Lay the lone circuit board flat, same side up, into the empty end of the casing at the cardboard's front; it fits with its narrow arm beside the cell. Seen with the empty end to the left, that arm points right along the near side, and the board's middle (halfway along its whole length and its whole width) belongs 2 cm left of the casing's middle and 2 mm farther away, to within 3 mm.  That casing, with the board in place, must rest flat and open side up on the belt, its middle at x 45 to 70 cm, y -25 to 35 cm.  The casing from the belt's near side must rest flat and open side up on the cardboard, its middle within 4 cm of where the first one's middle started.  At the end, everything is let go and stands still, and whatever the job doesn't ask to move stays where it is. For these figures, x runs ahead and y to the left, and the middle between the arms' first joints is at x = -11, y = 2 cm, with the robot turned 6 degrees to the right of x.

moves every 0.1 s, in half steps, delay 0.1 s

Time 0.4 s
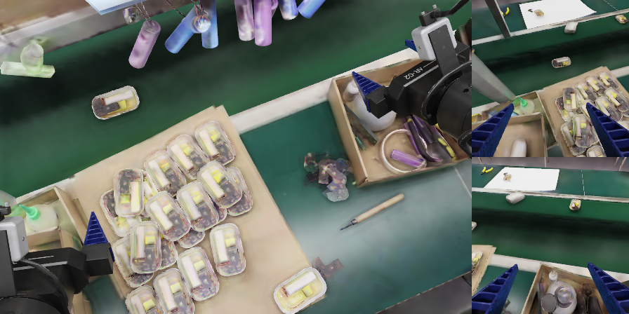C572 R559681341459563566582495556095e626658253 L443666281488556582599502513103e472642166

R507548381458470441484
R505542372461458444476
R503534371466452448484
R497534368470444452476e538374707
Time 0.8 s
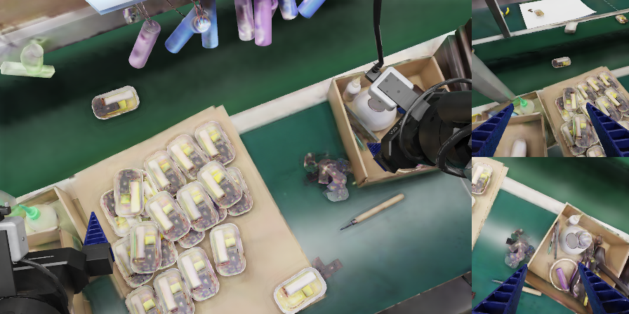C572 R558689315474591534561488578065e623653275 L443666281488556582599502513103e472642166

R513542368473432447483e482378684
R495546378477426457478
R471548390480424470486
R458560395483424478492e404506522
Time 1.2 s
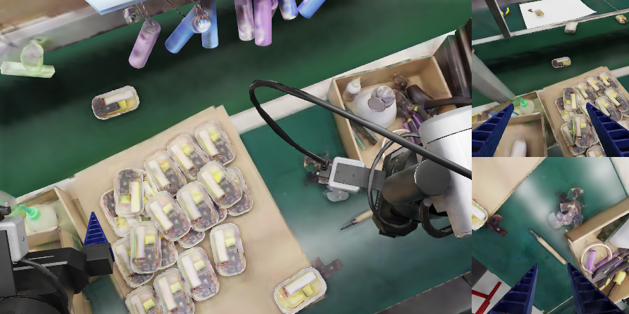C572 R556699288493599508509493599037e617640299 L443666281488556582599502513103e472642166

R453568412487424484500e405500518
R456566435493436491500
R460562452496448494500
R470546470499464497500e445490507
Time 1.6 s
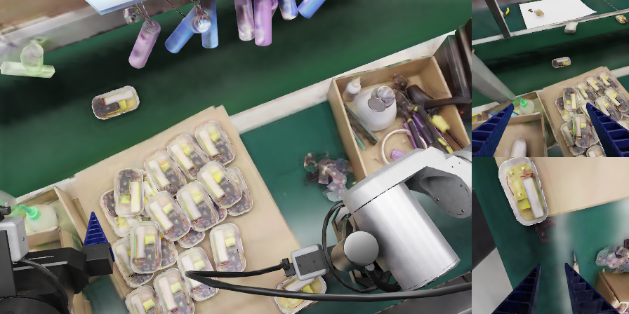C572 R547712273499600500462500592036e601640301 L443666281488556582599502513103e472642166

R479532482501476498500e457480514
R491516496503488499500
R498506499
hold
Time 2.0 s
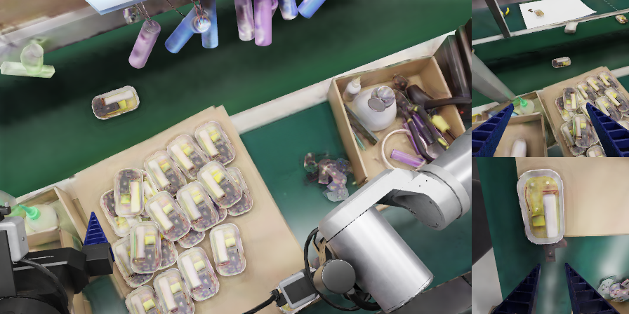C572 R544716271500600500452500588036e594639302 L443666281488556582599502513103e472642166

hold
R500504500500498500495
R503508499500498500495
R503512499500498500492
R503514497498496499494e492486509
